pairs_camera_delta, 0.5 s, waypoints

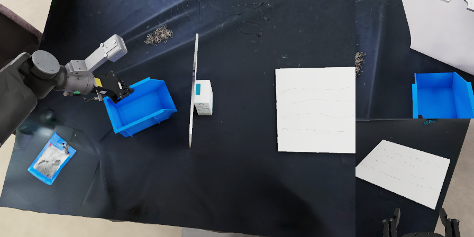R 559 111 604, -16 -52 84, 93 -36 -5, 70. L -134 -80 865, 61 5 79, 37 86 -34, 3. Camera 858, -18 -29 -94

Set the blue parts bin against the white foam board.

L: position x=+12 y=+5 z=-8 rotation rx=-6.3 ry=-10.8 rz=-34.7 grip=-3
